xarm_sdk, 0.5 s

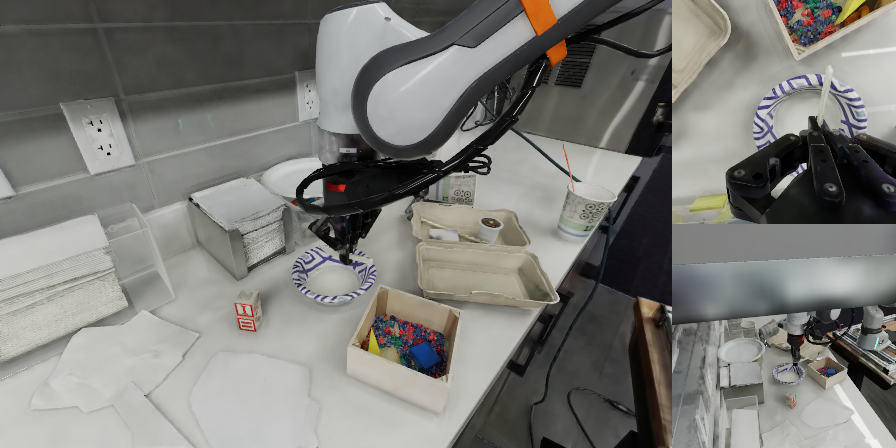R 605 129 89, -1 1 -100, 36 93 0, 4. Camera 388 501 432, 45 -71 -54, -84 -54 0
arm.set_servo_cartesian([604.6, 129.2, 89.2, 179.8, -0.4, 159.1])
arm.set_gripper_position(34)

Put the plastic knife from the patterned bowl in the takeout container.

arm.set_servo_cartesian([599.6, 125.1, 90.8, 180.1, -0.2, 159.5])
arm.set_gripper_position(0)
